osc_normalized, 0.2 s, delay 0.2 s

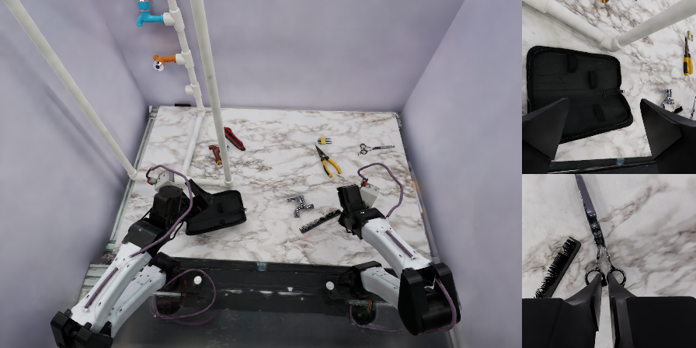R 218 -294 50, 51 -29 -81, -47 -88 2, 10. L 221 220 155, 81 -13 -57, 25 -80 54, 88. Camera -182 -9 999, 52 3 -85, 4 -100 -1

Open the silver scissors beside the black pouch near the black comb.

[-0.006, -0.013, -0.035, 0.007, 0.003, 0.003, 1.00, 0.000, 0.000, 0.000, 0.000, 0.000, 0.000, -1.00]
